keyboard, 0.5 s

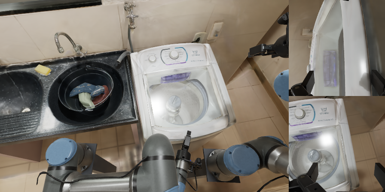R 462 490 456, 0 87 49, 100 1 -1, 88. L 252 946 260, 35 18 92, 4 98 -21, 88. Camera 925, -1 87 48, 100 1 0

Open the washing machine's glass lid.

L> a1 r6 w3
